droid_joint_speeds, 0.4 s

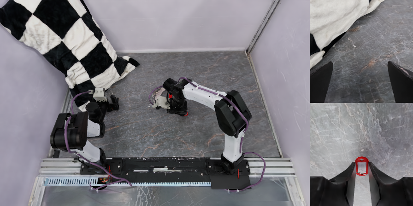R joints 39 111 80 -56 -4 -48, 274 -96 41, 0 10 -100, 100 -3 0, 21. L joints 4 91 11 66 9 -2, 356 300 61, 97 -9 -23, -8 -99 8, 87. Camera -167 14 956, 48 3 -88, 1 -100 -3

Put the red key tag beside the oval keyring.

[0.27, 0.39, 0.58, -0.20, -0.01, 0.02, 0.82, 0.00, 0.00, 0.00, 0.00, 0.00, 0.00, 0.00]
